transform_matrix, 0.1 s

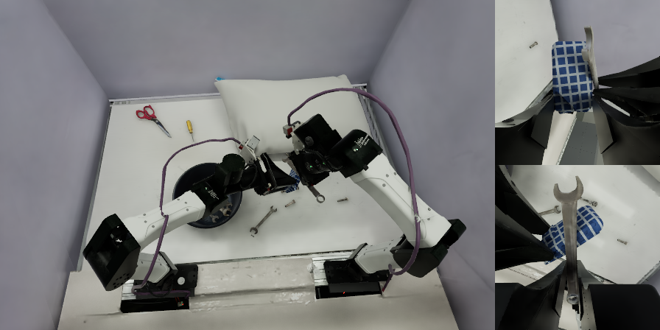R 218 -126 264, 35 22 -91, 53 -85 0, 14. L 222 -77 233, 34 -90 -26, -10 -31 94, 51. Camera -111 41 969, 47 -1 -88, -3 -100 -1
right matrix: 0.772 0.531 0.349 0.218 0.483 -0.847 0.221 -0.126 0.413 -0.002 -0.911 0.264; gripper: 0.014
left matrix: 0.934 -0.104 0.341 0.222 0.294 -0.312 -0.903 -0.077 0.200 0.944 -0.261 0.233; gripper: 0.051

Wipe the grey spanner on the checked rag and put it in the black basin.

right matrix: 0.776 0.535 0.334 0.215 0.491 -0.845 0.210 -0.128 0.395 0.001 -0.919 0.262; gripper: 0.000
left matrix: 0.894 -0.083 0.440 0.257 0.397 -0.307 -0.865 -0.053 0.207 0.948 -0.242 0.246; gripper: 0.012
